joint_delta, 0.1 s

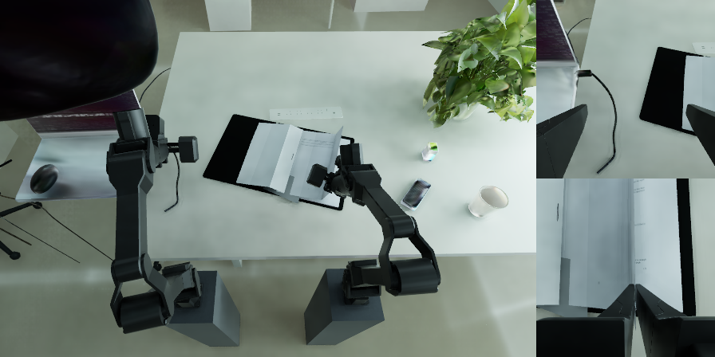R joints 3 74 42 -27 -6 27, 305 -191 78, 50 14 -85, -28 -91 -31, 0. L joints 11 63 69 -46 8 7, 319 267 276, 77 1 -64, 1 -100 -1, 86. Camera -191 2 876, 55 0 -83, -1 -100 -1

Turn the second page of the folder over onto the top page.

R523493529466523519500
